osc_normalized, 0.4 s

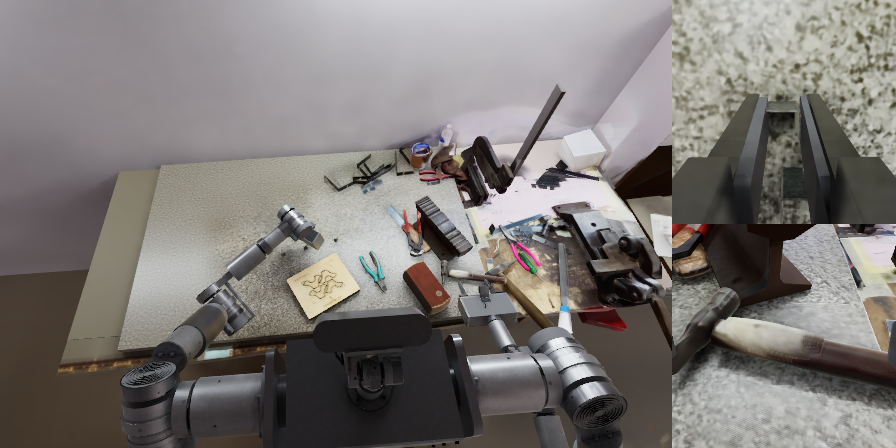R 360 -416 85, 91 1 -41, 2 -100 2, 80. L 601 126 25, 20 -16 -97, -62 -79 0, 11. Camera -95 45 1246, 53 -2 -85, -7 -100 -2

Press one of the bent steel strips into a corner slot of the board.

[0.000, 0.000, 0.000, 0.000, 0.000, 0.000, -1.00, -0.085, -0.047, 0.136, 0.014, -0.010, -0.068, 0.88]
